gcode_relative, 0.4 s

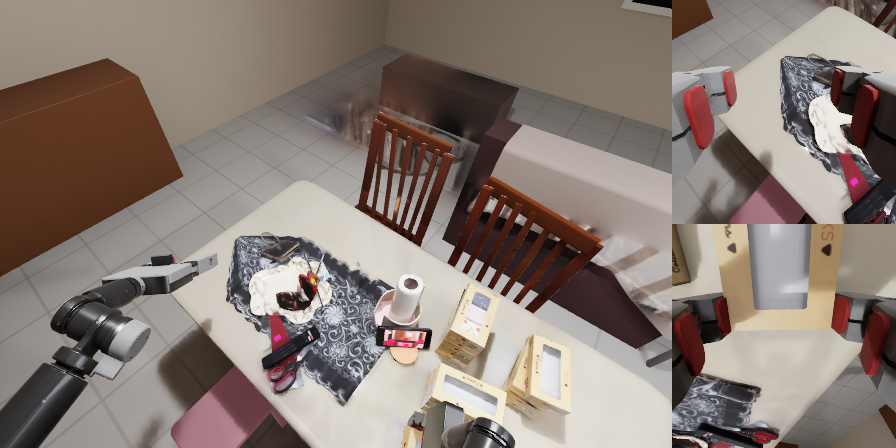R 191 -196 50, 6 12 -99, -94 35 -1, 89. L 607 408 293, 73 0 -69, 3 -100 3, 105. Base. Camera 80 -1 1048, 66 0 -75, 0 -100 0

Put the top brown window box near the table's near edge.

T1 G91 G1 X0.7 Y-1.4 Z-4.4 A-0.1 B-0.1 C0.1 S86.8
T2 G91 G1 X0.0 Y0.0 Z0.0 A0.0 B0.0 C0.0 S106.0
